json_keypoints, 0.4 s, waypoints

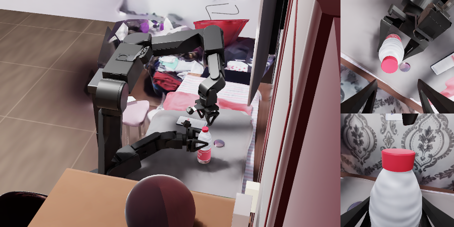R 494 -32 148, 98 18 2, 18 -98 6, 61. L 488 -14 253, 1 1 -100, -68 73 0, 61. Base. Camera 666 -1577 1478, -17 78 -61, 98 22 0
{"right": {"points": [376.1, -54.0, 145.4, 486.8, 7.4, 145.6, 501.3, -71.9, 150.5]}, "left": {"points": [487.0, -15.4, 373.3, 460.2, 15.2, 253.3, 515.8, -44.1, 253.4]}, "base": [0.0, 0.0, 0.000]}

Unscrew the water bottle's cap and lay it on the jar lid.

{"right": {"points": [373.4, -52.9, 142.2, 488.1, -12.4, 141.5, 495.0, -51.7, 144.0]}, "left": {"points": [487.8, -27.5, 370.4, 461.3, 3.4, 250.5, 516.1, -56.0, 250.3]}}
